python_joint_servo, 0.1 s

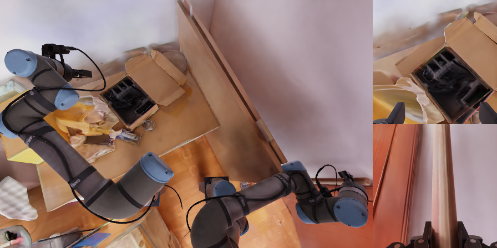R joints -161 -66 -120 -33 91 -182, 37 -727 1226, 28 -71 -65, 93 36 0, 31. L joints -46 -88 -77 -85 73 41, 539 449 1294, 46 1 -89, 0 -100 -1, 87. Camera 70 -1 1995, 30 -3 -95, -4 -100 2
right.servo_j([-2.817, -1.155, -2.091, -0.575, 1.596, -3.171])
right.gripper.move(0.031)
left.servo_j([-0.794, -1.530, -1.347, -1.484, 1.270, 0.710])
left.gripper.move(0.087)

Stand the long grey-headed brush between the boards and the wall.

right.servo_j([-2.770, -1.097, -2.049, -0.607, 1.514, -3.108])
right.gripper.move(0.000)
